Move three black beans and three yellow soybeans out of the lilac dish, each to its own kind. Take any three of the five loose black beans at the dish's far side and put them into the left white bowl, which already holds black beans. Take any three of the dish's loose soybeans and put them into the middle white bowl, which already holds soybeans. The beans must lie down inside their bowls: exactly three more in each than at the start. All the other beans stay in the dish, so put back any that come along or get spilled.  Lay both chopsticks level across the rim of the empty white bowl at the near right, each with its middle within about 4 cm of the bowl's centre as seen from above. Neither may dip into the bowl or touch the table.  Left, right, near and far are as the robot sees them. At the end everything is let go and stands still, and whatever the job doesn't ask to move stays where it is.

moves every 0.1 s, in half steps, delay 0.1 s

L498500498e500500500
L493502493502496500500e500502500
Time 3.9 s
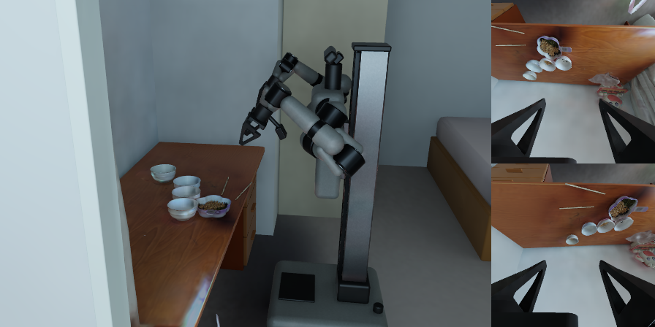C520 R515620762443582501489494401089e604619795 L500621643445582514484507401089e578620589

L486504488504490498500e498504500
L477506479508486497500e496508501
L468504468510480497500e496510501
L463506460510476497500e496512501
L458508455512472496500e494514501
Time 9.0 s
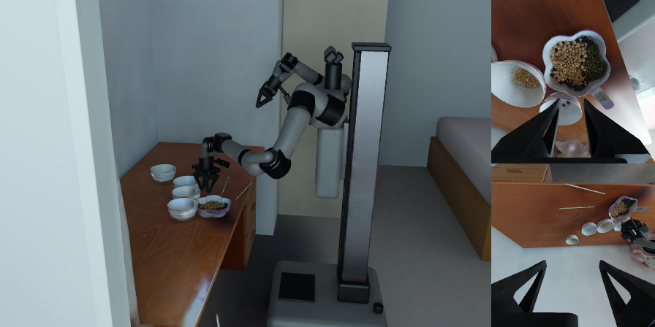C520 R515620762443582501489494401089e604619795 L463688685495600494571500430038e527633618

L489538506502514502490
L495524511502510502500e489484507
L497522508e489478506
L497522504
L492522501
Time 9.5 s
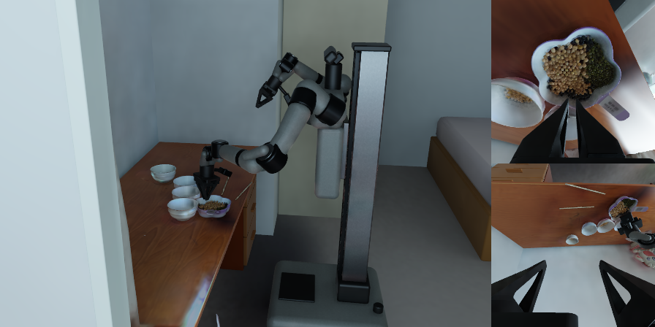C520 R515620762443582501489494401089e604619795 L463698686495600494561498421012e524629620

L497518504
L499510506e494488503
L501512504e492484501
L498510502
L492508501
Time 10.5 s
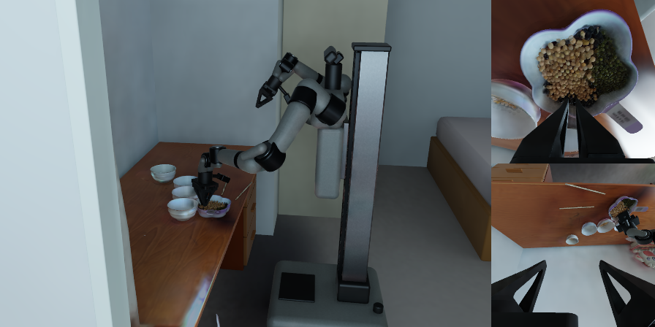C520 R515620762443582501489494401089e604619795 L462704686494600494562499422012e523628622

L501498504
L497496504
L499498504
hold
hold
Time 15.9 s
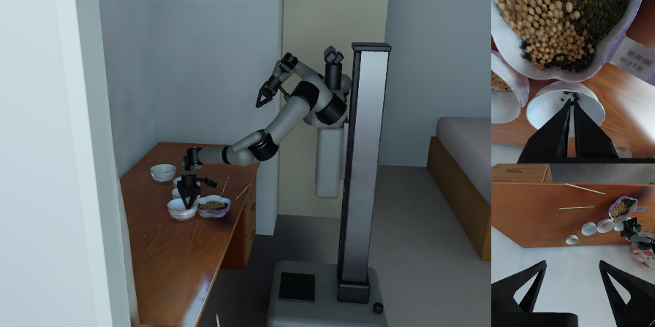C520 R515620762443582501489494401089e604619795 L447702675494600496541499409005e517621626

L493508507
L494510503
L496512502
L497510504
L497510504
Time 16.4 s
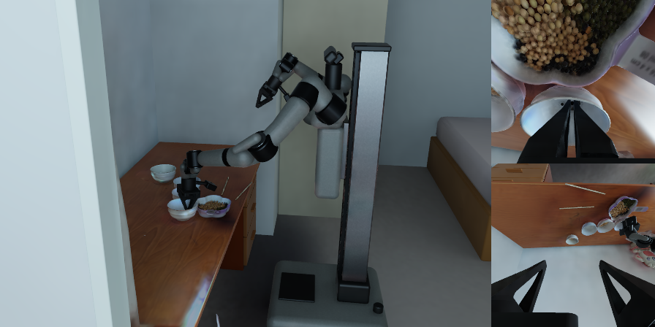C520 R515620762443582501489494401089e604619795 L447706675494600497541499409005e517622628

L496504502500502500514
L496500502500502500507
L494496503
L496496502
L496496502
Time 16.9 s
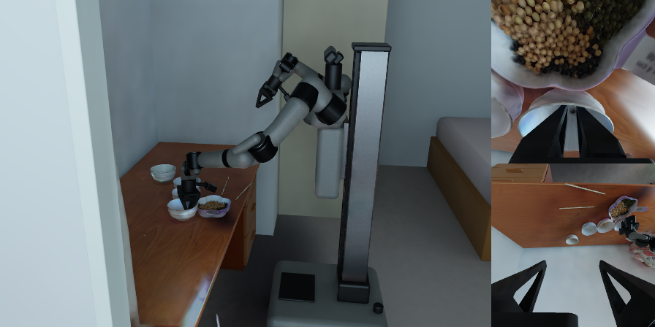C520 R515620762443582501489494401089e604619795 L447707675495600497541499409013e517623629

L496496502
L496498502
hold
hold
hold
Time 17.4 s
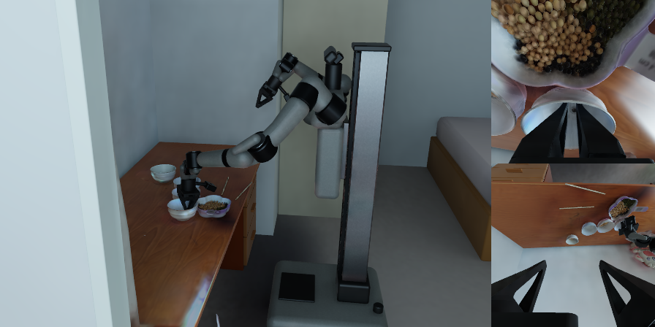C520 R515620762443582501489494401089e604619795 L446706676494600497540500408013e516623629

hold
L500484498
L500466498
L509432505500504502500
L513404508499508504500
L534430516497518508500
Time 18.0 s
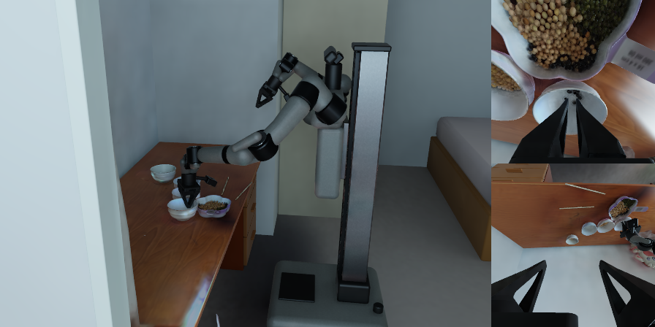C520 R515620762443582501489494401089e604619795 L447698677494600498538501408013e517620626

L555472519495524511500
L561502518497522506500
L550514516497518508500
L540518515497516510500
L534518514499512504500
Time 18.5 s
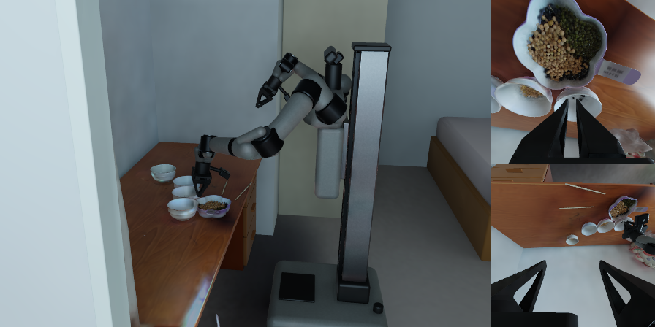C520 R515620762443582501489494401089e604619795 L458692682484599497520500402013e520615618

L517528506
L502528500
L502532500
L504530503502502500500
L504524503
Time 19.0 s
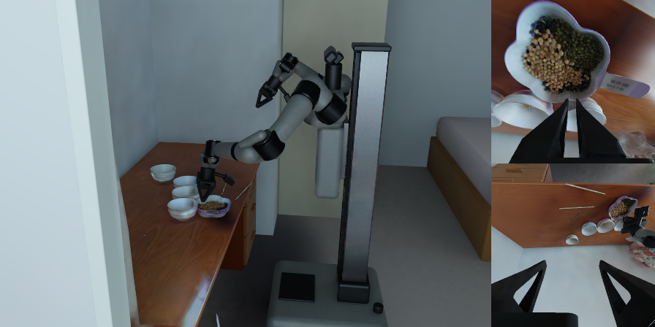C520 R515620762443582501489494401089e604619795 L460698683482598497517500401013e521618618

L506520503
L506518503
L507518505
L506518503
L506518503
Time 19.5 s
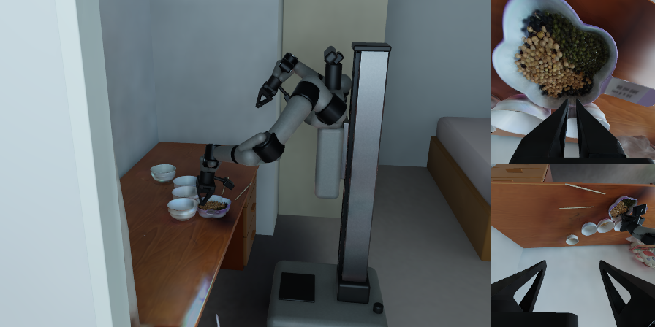C520 R515620762443582501489494401089e604619795 L460701683482598497516500401013e521620619

L506512503
L507508505
L507504505
L506504503
L506504503
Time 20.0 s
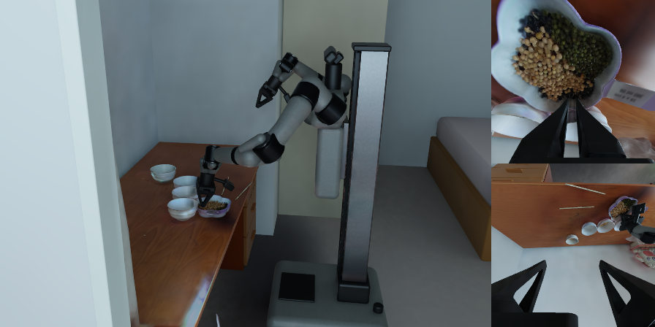C520 R515620762443582501489494401089e604619795 L460703683482598497516500401013e521620619

L506504503
L504502501
hold
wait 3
L500506502
L502512502
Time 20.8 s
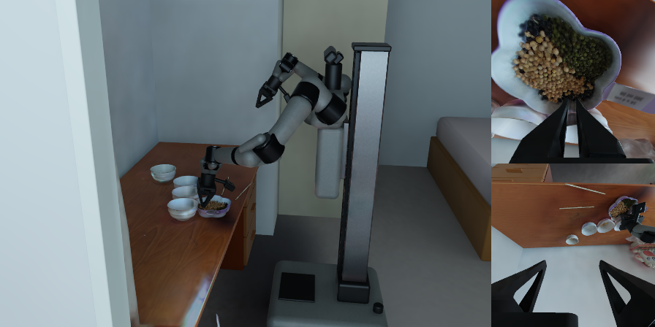C520 R515620762443582501489494401089e604619795 L461703683483598498516500401013e521621619

L504514501
L504516501
L500512500
L498510500
L498508500
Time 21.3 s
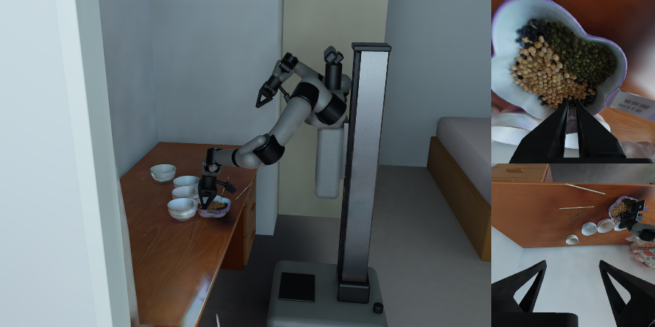C520 R515620762443582501489494401089e604619795 L462706684483598498515501401013e522622620

L500506498
L500504498
hold
L498502498498498500495
L498502498498498500495
L498502498500500500495
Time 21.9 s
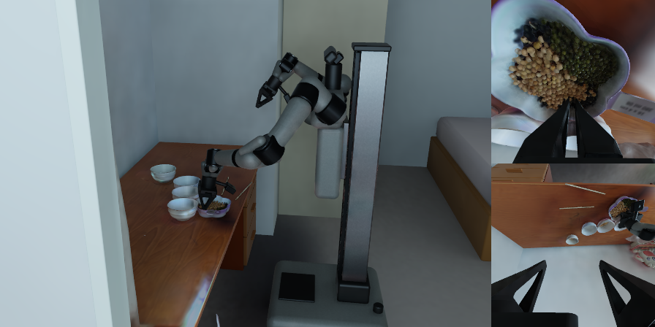C520 R515620762443582501489494401089e604619795 L462706684483598498515501401009e522622620

L500502498500500500495
hold
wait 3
L498490498500500500507
L498480498
L498456502
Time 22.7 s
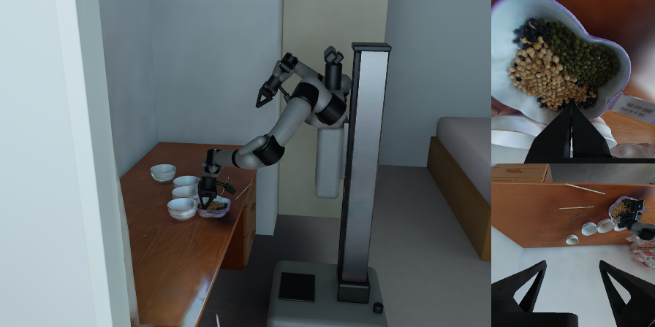C520 R515620762443582501489494401089e604619795 L462707684483599498516500401000e522622620

L498436502
L497436504
L498450500
L498472498
L498486500
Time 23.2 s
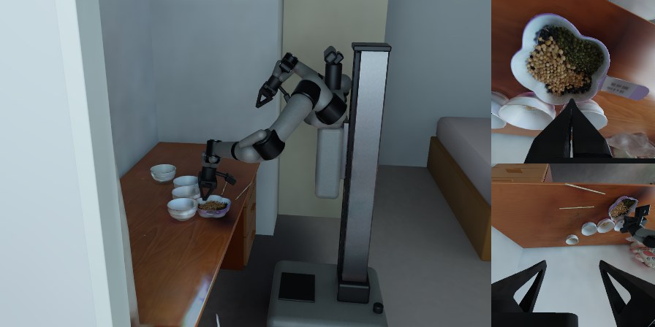C520 R515620762443582501489494401089e604619795 L462696684483599498515500401000e521617618

L500492502
L500492502
L500492502
L500494502
L500496500
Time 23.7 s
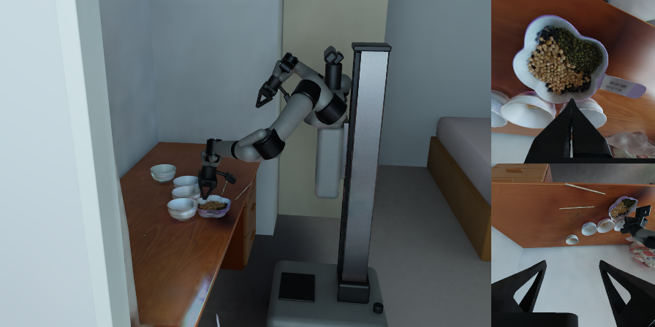C520 R515620762443582501489494401089e604619795 L462696684484599498515500401000e521616617

hold
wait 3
L498512502500504498514
L498526502500508498512
L498524502500506498507
L501522504
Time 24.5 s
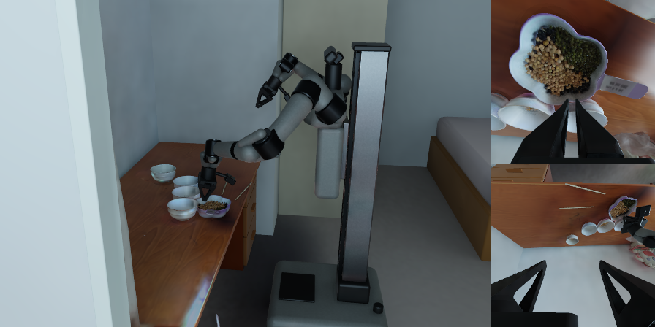C520 R515620762443582501489494401089e604619795 L462697683484599497513499401011e521617618

L499524504502504500500
L498528502
L500524502502504498500
L499518504
L497516504
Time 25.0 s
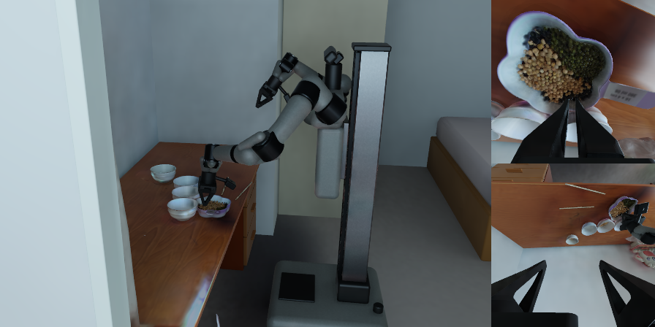C520 R515620762443582501489494401089e604619795 L462702683485599498511499401011e521619620

L499516504
L500518502
L498516502
L498512502
L499506504
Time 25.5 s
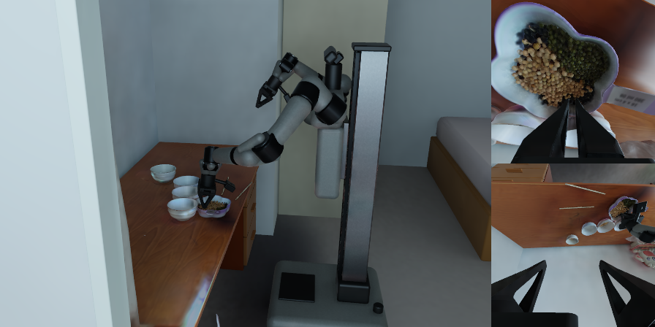C520 R515620762443582501489494401089e604619795 L462704683485599498511499401011e521620621

L499504504
L498504502
L500506502
L500504500
hold
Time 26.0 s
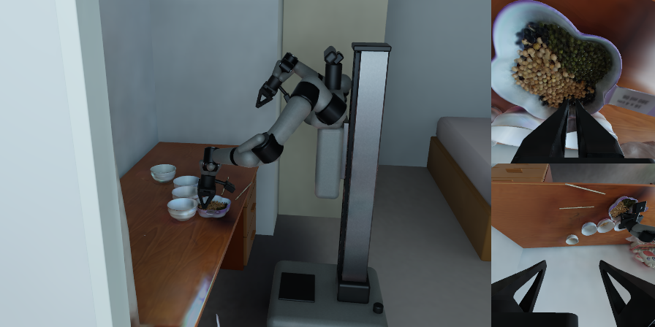C520 R515620762443582501489494401089e604619795 L462705684485599498510500401011e521621621

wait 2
L498502500
L496506499
L494506499
L496506501
L496506502
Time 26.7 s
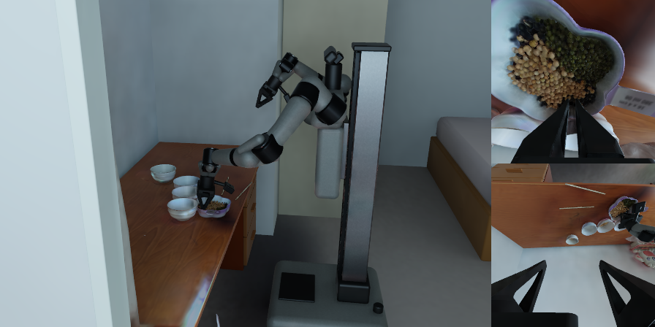C520 R515620762443582501489494401089e604619795 L461706683485599498510500401011e520621622

L498504502
hold
hold
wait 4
L498502498
L498504498
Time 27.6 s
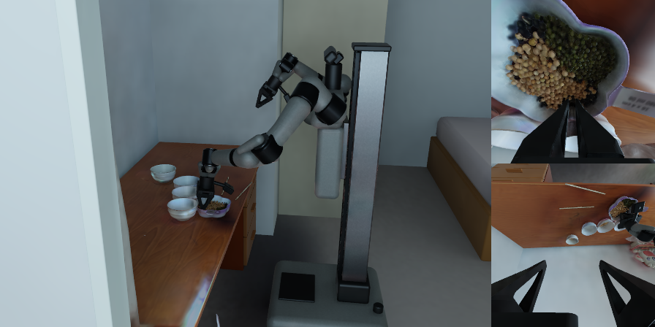C520 R515620762443582501489494401089e604619795 L460707684485599498510500401011e520622622

hold
hold
L500502498498500500495
L500502498498500500495
L502502500500500500495
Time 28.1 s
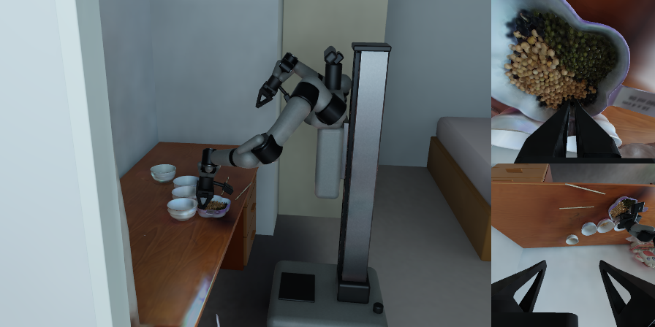C520 R515620762443582501489494401089e604619795 L460707684485599498510500400007e520622622

L502502500500500500495
L502502500500500500495
L502502500500500500495
L502492500500500500507
L502480500
L502456500
L498436498
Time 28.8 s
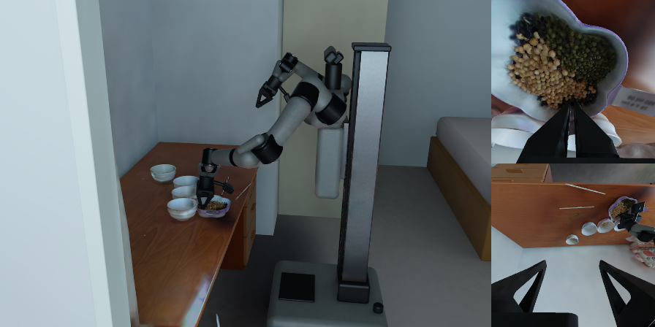C520 R515620762443582501489494401089e604619795 L460706684485599499510500400005e520622622

L492436497
L494448497
L499470496
L499484496
L500492498
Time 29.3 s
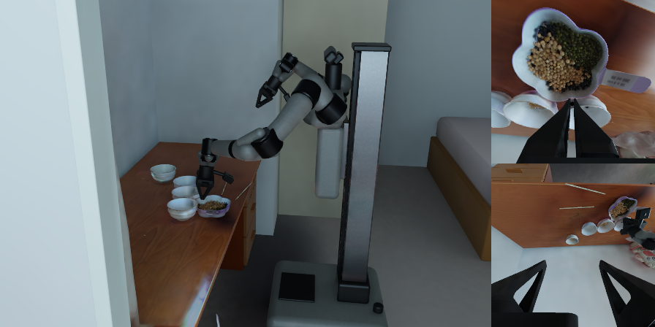C520 R515620762443582501489494401089e604619795 L460696684485599499509500400005e520616619

L500492498
L500492500
L500492500
L498494500
L498496500
hold
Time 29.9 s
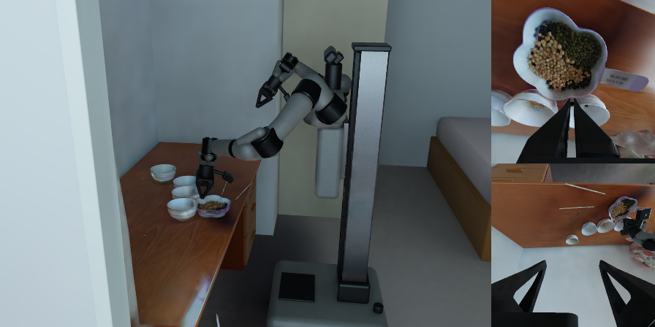C520 R515620762443582501489494401089e604619795 L460695684485599499510500400005e520616619

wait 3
L487492494500498500500
L474486489500496500500
L447486483500484500500
L433490480500472500500
L438510486500470500500
